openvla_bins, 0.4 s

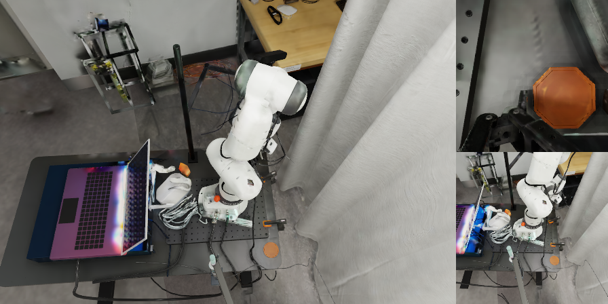R 84 36 1518, -31 53 79, -24 -85 47, 79. Camera 1351, 0 -49 -87

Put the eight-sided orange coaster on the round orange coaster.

128 128 127 128 128 128 227
